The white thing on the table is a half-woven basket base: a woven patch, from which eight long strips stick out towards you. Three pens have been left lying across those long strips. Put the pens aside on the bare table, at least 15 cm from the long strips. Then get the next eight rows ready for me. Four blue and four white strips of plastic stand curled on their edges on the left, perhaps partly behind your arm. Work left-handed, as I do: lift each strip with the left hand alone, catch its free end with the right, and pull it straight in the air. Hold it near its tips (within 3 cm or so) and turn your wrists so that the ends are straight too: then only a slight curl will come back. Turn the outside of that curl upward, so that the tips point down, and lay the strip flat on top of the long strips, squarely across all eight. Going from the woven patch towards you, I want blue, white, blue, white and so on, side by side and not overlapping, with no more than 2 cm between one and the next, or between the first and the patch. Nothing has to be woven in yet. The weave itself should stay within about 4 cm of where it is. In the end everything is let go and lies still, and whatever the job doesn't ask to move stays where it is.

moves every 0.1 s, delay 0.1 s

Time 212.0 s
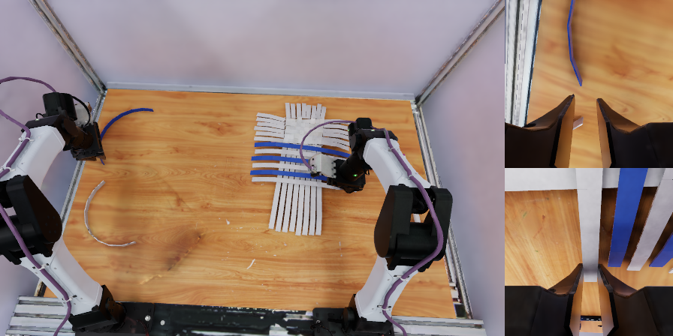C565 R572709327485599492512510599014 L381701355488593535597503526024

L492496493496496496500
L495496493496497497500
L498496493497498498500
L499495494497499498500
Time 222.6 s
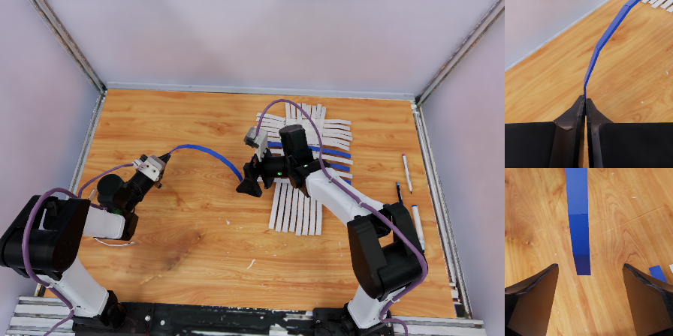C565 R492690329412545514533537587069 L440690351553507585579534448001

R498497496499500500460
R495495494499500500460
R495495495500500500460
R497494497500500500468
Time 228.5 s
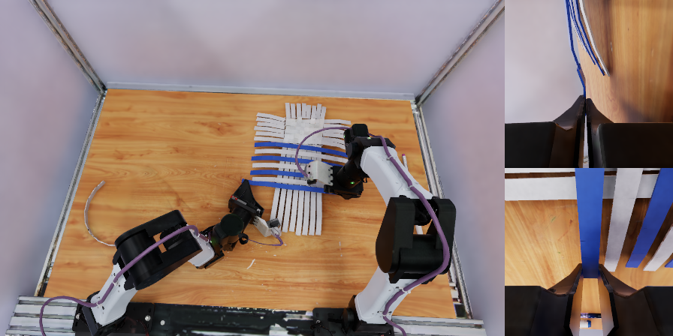C565 R569707321486599493511509599014 L498704333547521586488598483001

R506506496 L502487506503497493500
R506506495 L502488506503497493500
R506506495 L502489506503497494500
R505506495 L501490505502497494500
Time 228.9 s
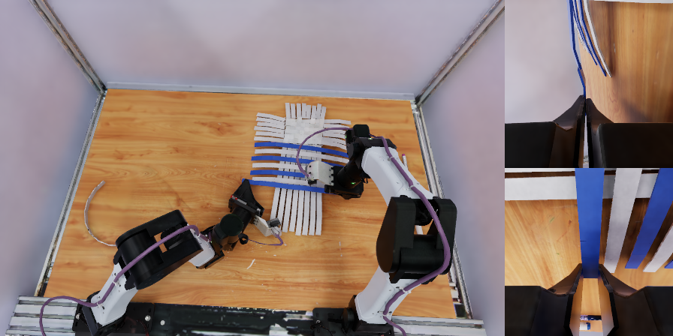C565 R570708322485599493512508599014 L499703334547519586491598484001

R503504496 L500493504501497496500
R502503496 L498496502501497498500
R501503496 L497498501
R501502496 L498499501
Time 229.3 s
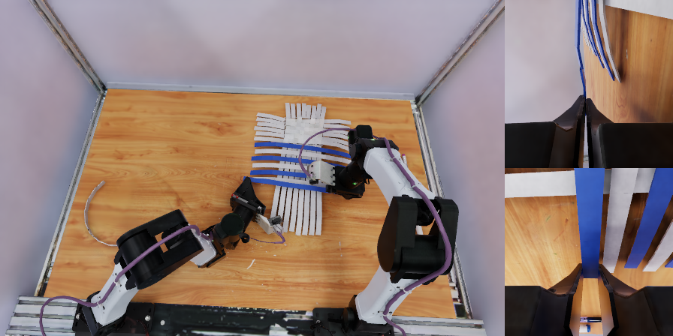C565 R570708322484599495512508599014 L500701334547515587495599485001

R501502496 L497500502
R500502496 L498500501
R500502496
R500502496
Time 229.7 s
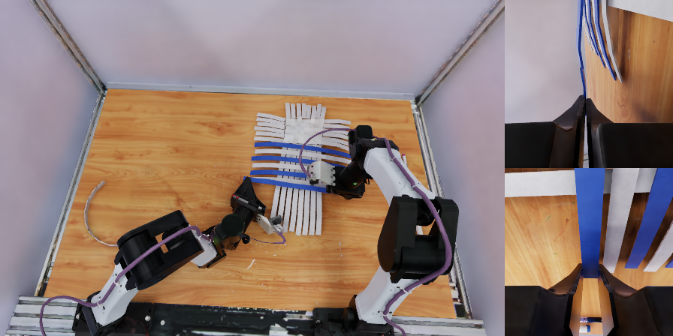C565 R570709322484598494512508599014 L500701334546515587496599486001

R500502497
R500502497
R500502497
R500501497
R500501497
R500501497
R500500498
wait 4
L499501501500500500524
L499501501500500500524
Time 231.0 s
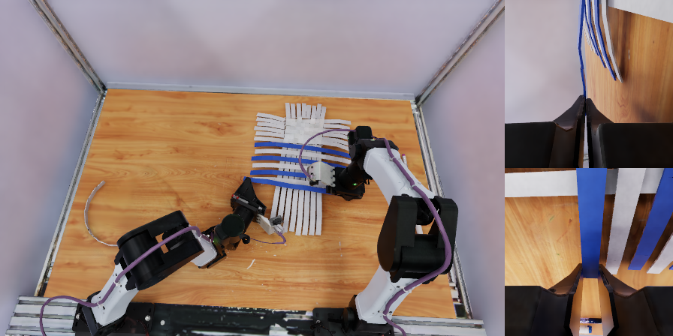C565 R571709321484598493512509599014 L500701334546515588496599486003

L500501501500500500520
R498500504 L503501500
R497501506502502502490 L504501499499503500500
R497500506502502502490 L504500499500503500500
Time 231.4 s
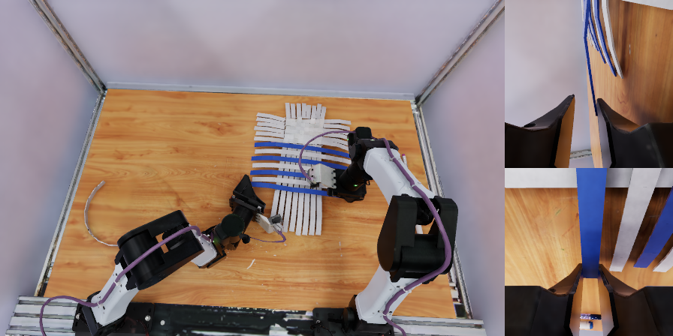C565 R572709319486599490510511599014 L498701334544515589496599486024

R497500506502502502490 L504500499500503500500
R497499506503502501490 L502501494496503500500
R497499506503502501490 L501502489493502500500
R497499505502502501490 L494500482488502500500
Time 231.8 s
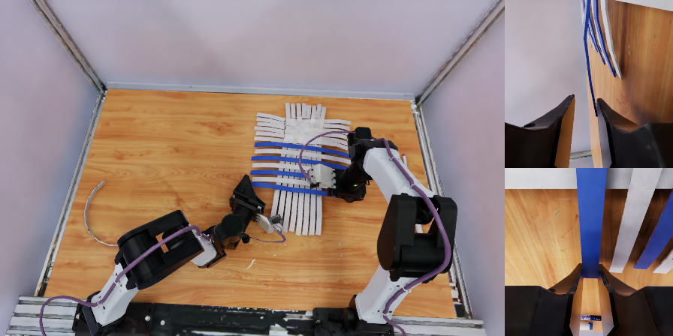C565 R572709320486599490510511599014 L499702334544516588495599485024

R497499504 L487495475483501499500
R498499502 L475483474482499496500
R499498502 L470476476482498494500
R499498502 L470482478484497495500
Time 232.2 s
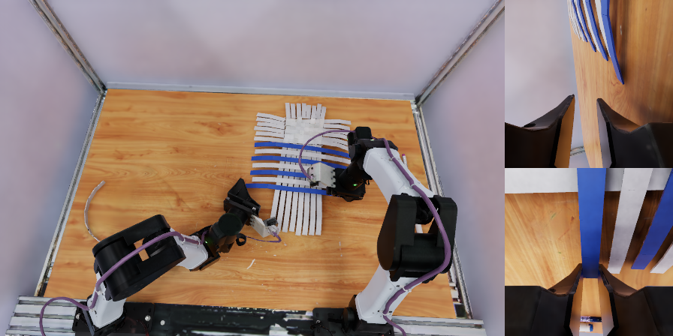C565 R571709320485599491512510599014 L494699330544526586495596473024

R499499502 L470496480486492493500
R500498502 L470507482489486491500
R500498502 L469514482491481489500
R500498502 L468511482494477487500
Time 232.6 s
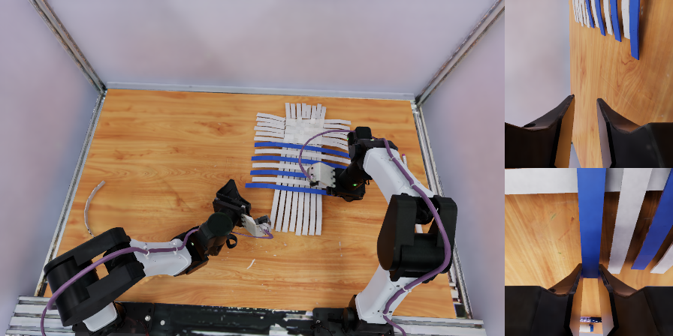C565 R571709320485599491512510599014 L487694327541531586505593464024

R500499502 L470503483497475484500
L471498482498474482500
L469497483499473482500
L467497483499472482500
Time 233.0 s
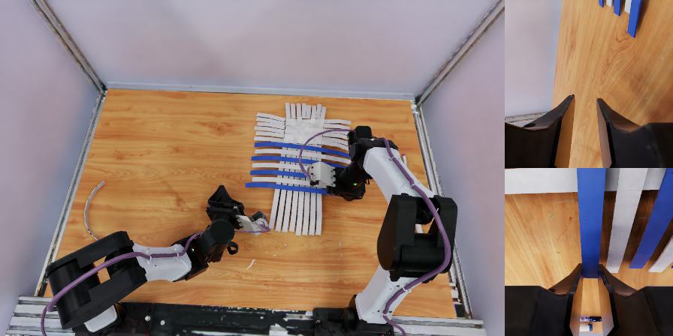C565 R571709321485599492512510599014 L481696324527530592524590463024

L467496482500472482500
L467497482500472482500
L468496482500472482500
L468495482501472482500
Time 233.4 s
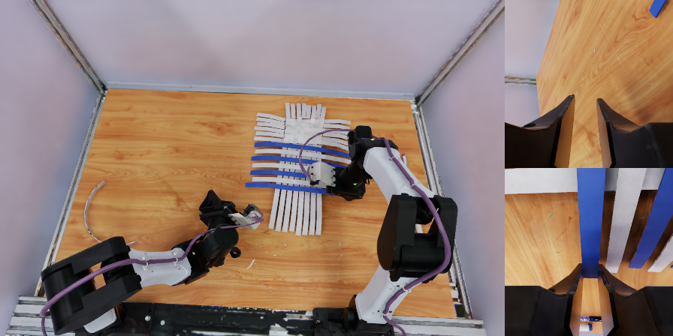C565 R571709321485599492512510599014 L474695321509529595546584471024

L470494483501472482500
L472492483502472482500
L472492483502472482500
L470493482502472483500
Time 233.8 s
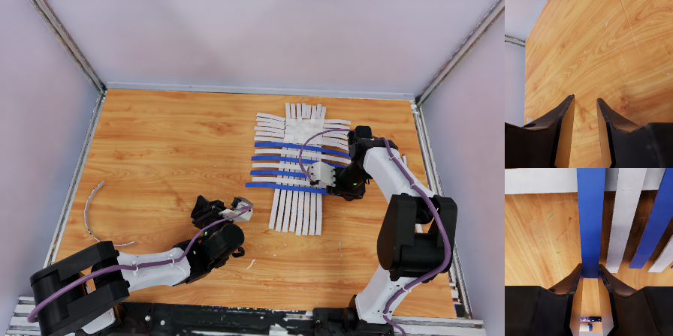C565 R571709321485599492512510599014 L467695319490530595565574483024

L469494481502472484500
L467494480502472486500
L464493480502472486500
L461493479502471488500
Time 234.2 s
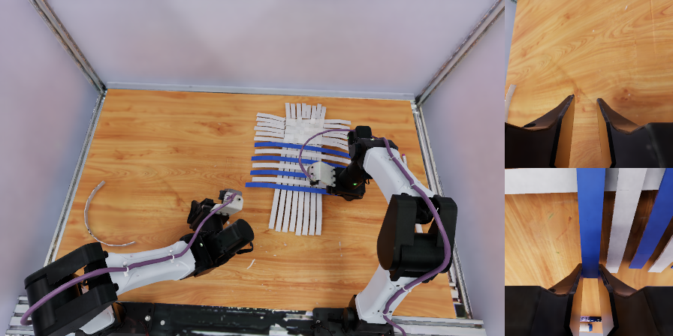C565 R571709321485599492512510599014 L462695315472536589581558502024

L460494478502472489500
L458494479502472490500
L458498479501472491500
L460500479499473491500
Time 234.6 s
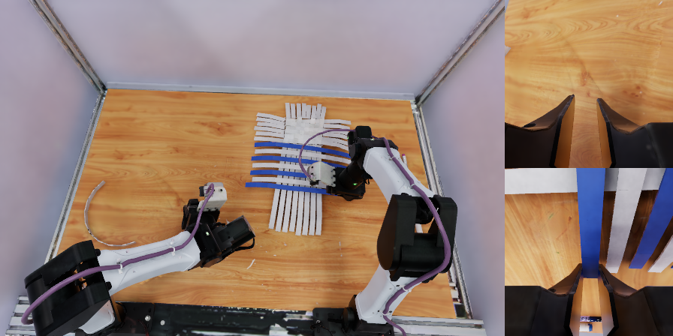C565 R571709321485599492512510599014 L456693312459540582587545521024

L462502479498474490500
L464501478498474490500
L465501478498474489500
L468499478499475489500
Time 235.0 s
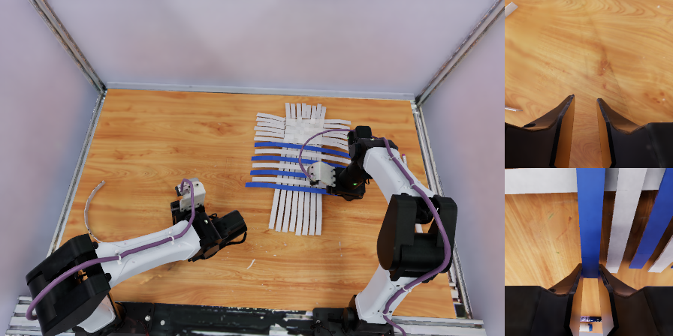C565 R571709321485599492512510599014 L447695309446548569584532543024

L468499478499475488500
L469497478499475488500
L469495478499475488500
L468495477498475488500
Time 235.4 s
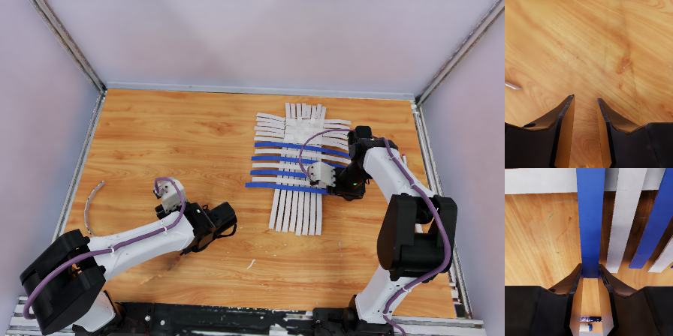C565 R571709321485599492512510599014 L440697306439559553574518565024

L467496475497476489500
L466498473496476489500
L466500470495476489500
L466501469495476490500
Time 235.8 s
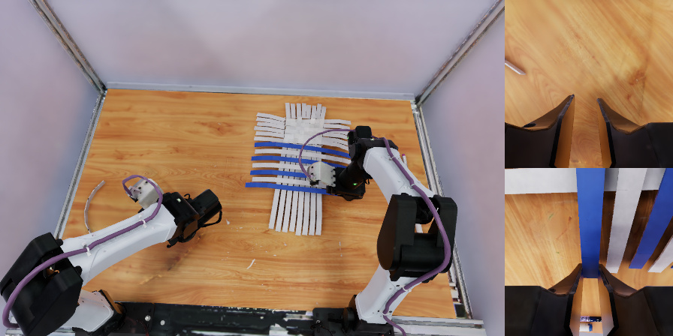C565 R571709321485599492512510599014 L435697305439568541561507579024

L467502469495477490500
L468502469494477490500
L469503468494477489500
L470503469494477488500
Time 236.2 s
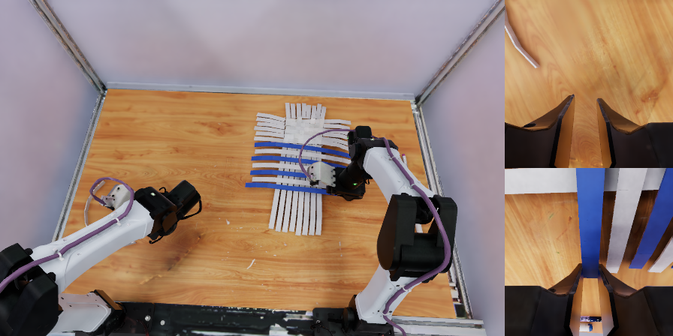C565 R571709321485599492512510599014 L427697301444579525538498592024

L471504468494477488500
L474505469494478488500
L482504473494485492500
L485505474494487492500
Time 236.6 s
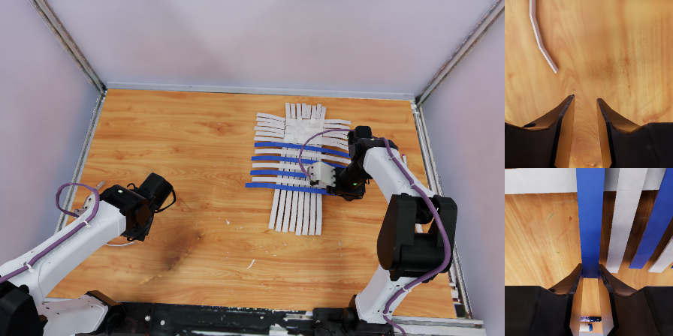C565 R571709321485599492512510599014 L420698297451586513518496598024

L487505475494488493500
L485505474494487493500
L487504476494490496500
L490504476494492496500
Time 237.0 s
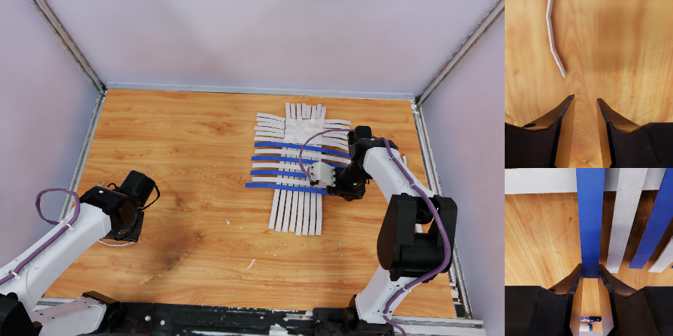C565 R571709321485599492512510599014 L416699295459591506503495600024

L491504476494492496500
L488505476494491496500
L488504476494490495500
L490505476494492496500
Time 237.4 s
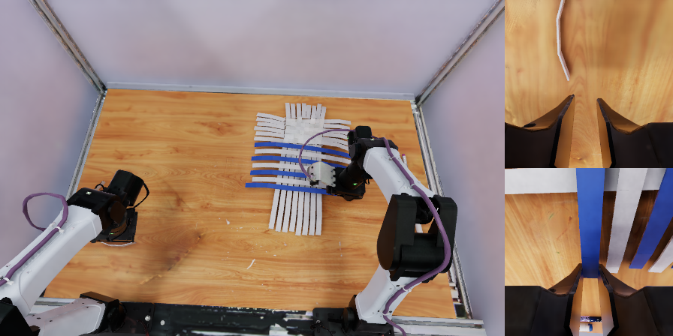C565 R571709321485599492512510599014 L414699294463593503495495600024

L493504477494495497500
L496504478494498499500
L497503479494500500500
L497504479493501501500
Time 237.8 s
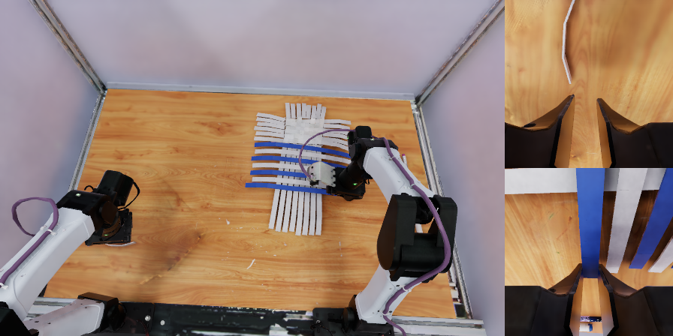C565 R571709321485599492512510599014 L413699294467594501488495599024

L497504479493501502500
L496504479493501502500
L497503481494501502500
L497501485495501501500
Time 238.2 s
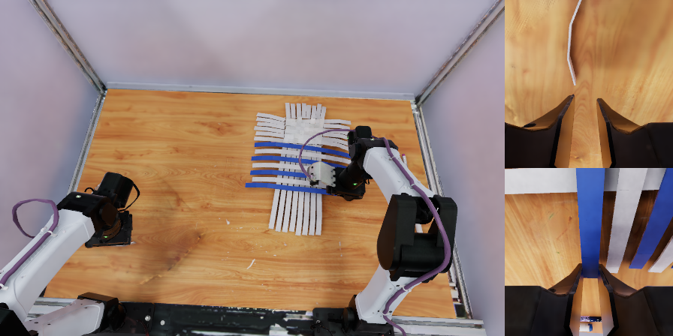C565 R571709321485599492512510599014 L413700291467594499488497599024

L498500490496501501500
L498500495
L499500497
hold
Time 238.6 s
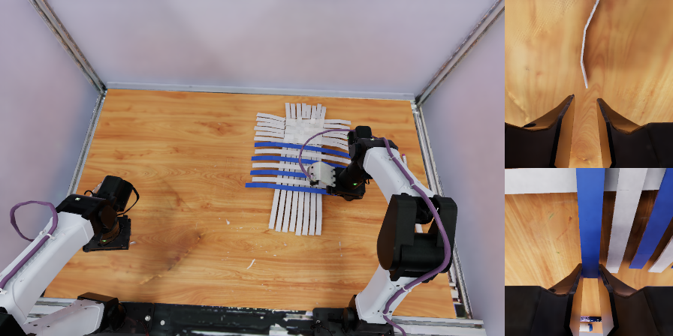C565 R571709321485599492512510599014 L412700288467594496489500599024

hold
hold
L500500502
hold
hold
L499500502
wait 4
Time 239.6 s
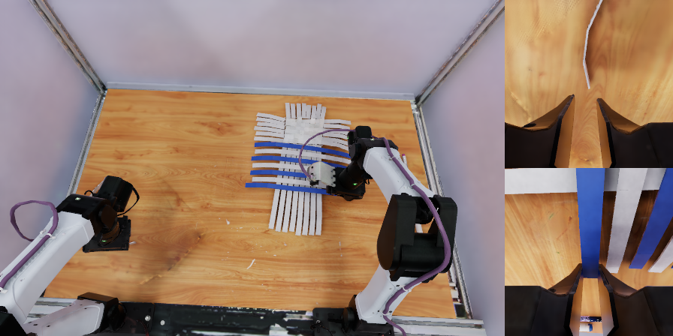C565 R571709321485599492512510599014 L412700288467594495489501599024

L500500502
L500499502
L500500502
R500500500500500500514 L500501502501500500506
R500499500500500500507 L499503502501500500506
R500496500500500500506 L498510501501499500505
R500493500 L496516500
